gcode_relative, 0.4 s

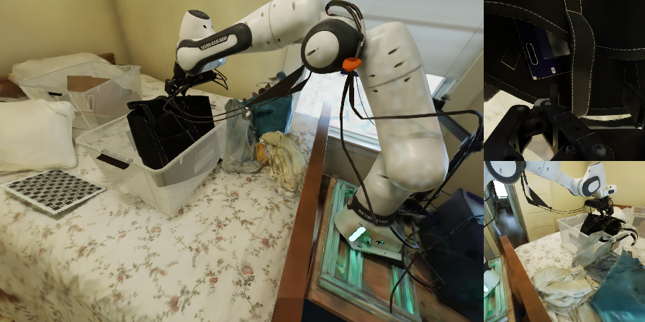R 842 -105 324, 46 -6 -89, 13 99 0, 67. Camera 217 557 669, 31 -72 -62, -89 -44 6

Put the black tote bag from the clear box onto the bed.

G91 G1 X13.7 Y0.0 Z-23.8 A0.2 B0.0 C0.5 S52.9
